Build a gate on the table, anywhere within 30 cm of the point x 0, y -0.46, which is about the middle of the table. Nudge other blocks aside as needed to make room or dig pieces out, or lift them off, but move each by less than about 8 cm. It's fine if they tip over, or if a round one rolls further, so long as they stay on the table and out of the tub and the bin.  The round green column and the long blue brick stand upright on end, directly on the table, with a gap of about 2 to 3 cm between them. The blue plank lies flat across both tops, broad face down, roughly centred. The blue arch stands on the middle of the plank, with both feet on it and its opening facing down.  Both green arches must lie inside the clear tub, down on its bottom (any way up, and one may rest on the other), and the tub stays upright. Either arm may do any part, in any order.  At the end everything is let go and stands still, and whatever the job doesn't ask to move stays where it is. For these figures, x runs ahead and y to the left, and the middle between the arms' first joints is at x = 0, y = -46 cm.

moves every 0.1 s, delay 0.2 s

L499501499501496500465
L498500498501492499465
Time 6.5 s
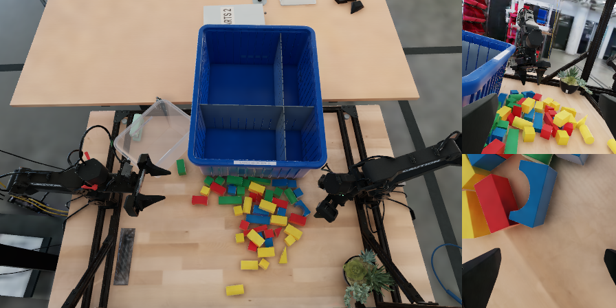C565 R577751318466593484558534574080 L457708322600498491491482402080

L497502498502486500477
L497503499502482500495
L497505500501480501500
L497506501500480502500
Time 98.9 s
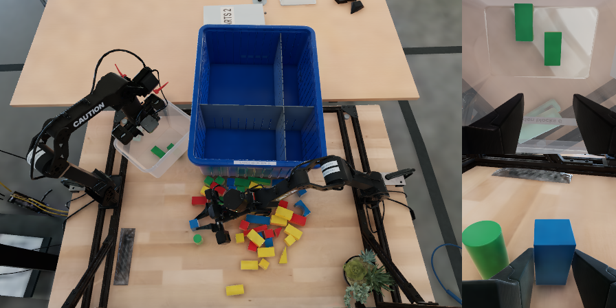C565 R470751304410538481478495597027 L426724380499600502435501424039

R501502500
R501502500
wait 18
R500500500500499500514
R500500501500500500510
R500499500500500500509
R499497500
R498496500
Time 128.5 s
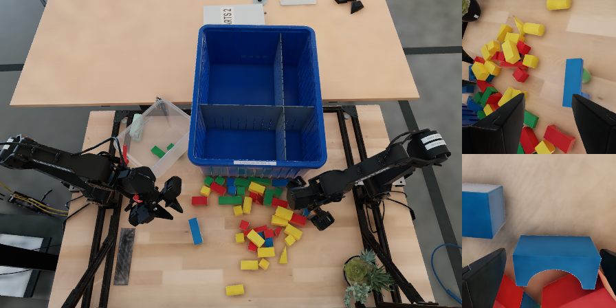C565 R567760318490599494559501419072 L464715305561574471421553469038

R500500500500500500460
R500500500500500500460
R500500500500500500460
R500500500500500500460
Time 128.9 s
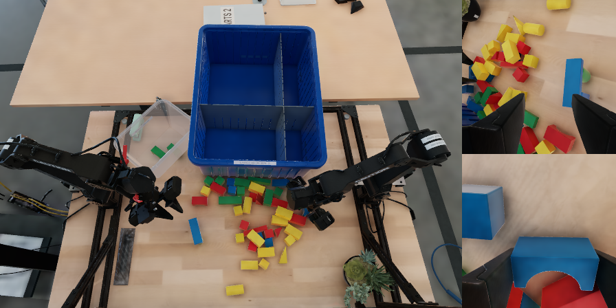C565 R567760318490599494559501419055 L464715305561574471421553469038

R501494497
R503489496
R503487494
R502487495
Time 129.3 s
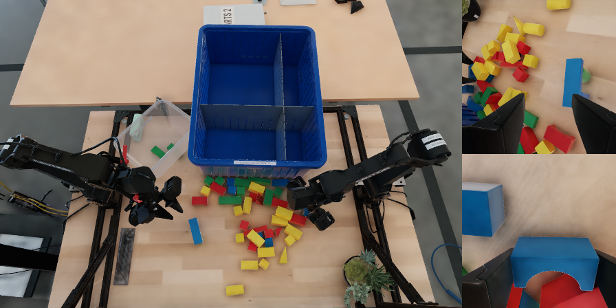C565 R567758317490599494559501419055 L464715305561574471421553469038

R501486495
R502485495
R502485494
R501488495
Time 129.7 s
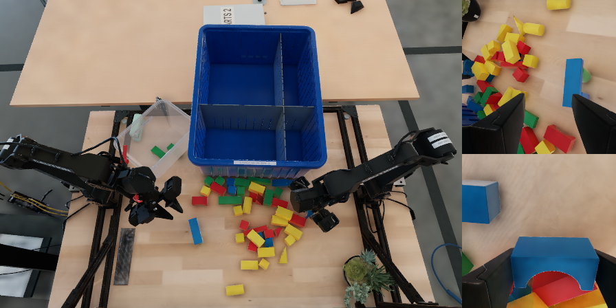C565 R569753315491599494559500419055 L464715305561574471421553469038

R502488496
R503487495
R503486494
R502486495
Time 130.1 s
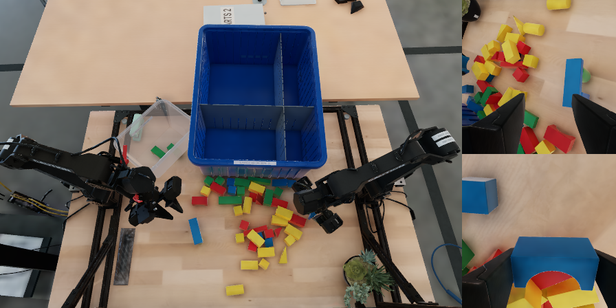C565 R570748314491599494559501419055 L464715305561574471421553469038

R502486495
R502485494
R502489496
R502489496
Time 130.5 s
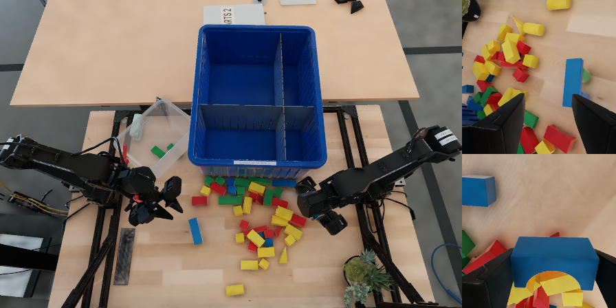C565 R571744312491599494559501419055 L464715305561574471421553469038

R502488496
R502487495
R501493498
R499497499
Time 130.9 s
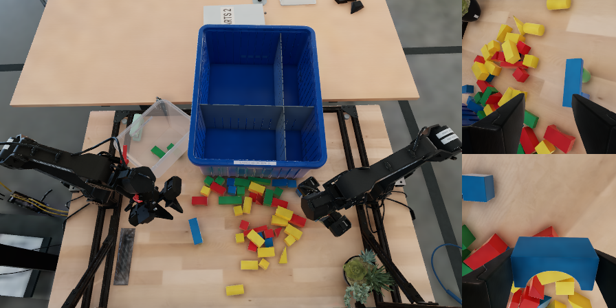C565 R572738310491599494559501419055 L464715305561574471421553469038

hold
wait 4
R497500499500498501490
R494500498500496501490
R490500496499494502490
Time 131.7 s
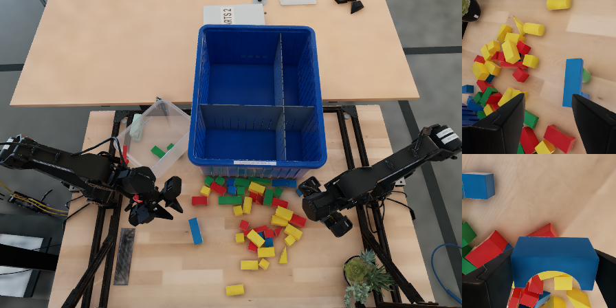C565 R572738310490599494559501419055 L464715305561574471421553469038

R486501495499492504490
R484501494499490505490
R481501493500489505490
R479500492500487506490
